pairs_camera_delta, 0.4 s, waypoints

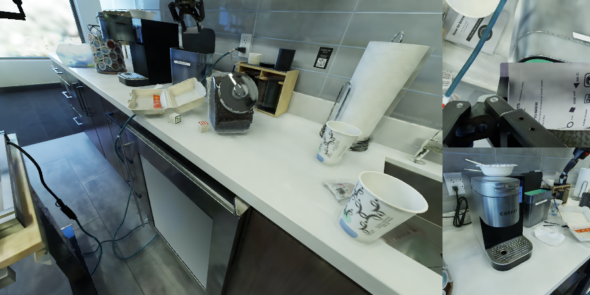R -126 -511 742, 15 50 85, -95 -18 27, 69. Camera 298, 9 -83 -55

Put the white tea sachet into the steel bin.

position x=-29 y=-39 z=+107 rotation rx=+4.1 ry=+10.7 rz=+9.8 grip=-40
